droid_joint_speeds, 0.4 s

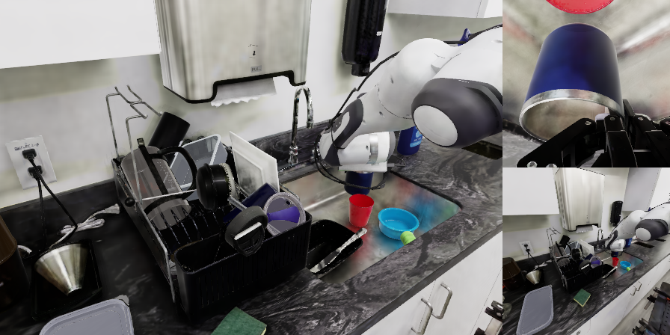R joints -1 67 -31 -81 37 168 5, 714 -392 143, 33 -40 -86, 75 66 -2, 9. Camera 184 516 690, 66 -58 -48, -67 -75 -1

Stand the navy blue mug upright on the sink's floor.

[-0.04, 0.17, -0.02, 0.20, -0.03, -0.12, 0.04, 1.00]
